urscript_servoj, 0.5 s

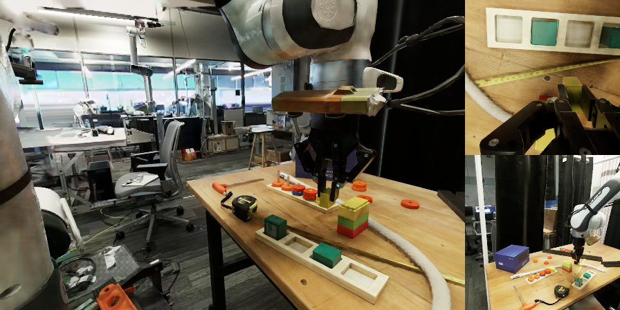R joints -3 -5 -13 -143 0 138 -20, 442 -124 102, -2 2 -100, -6 100 3, 16. Camera 61 -307 261, 64 74 -21, 75 -66 -3
servoj([-0.0490, -0.0874, -0.2329, -2.4943, 0.0070, 2.4111, -0.3443])
rq_move(207)

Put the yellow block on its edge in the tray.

servoj([-0.0619, -0.2130, -0.2149, -2.7175, -0.0677, 2.5259, -0.2185])
rq_move(255)
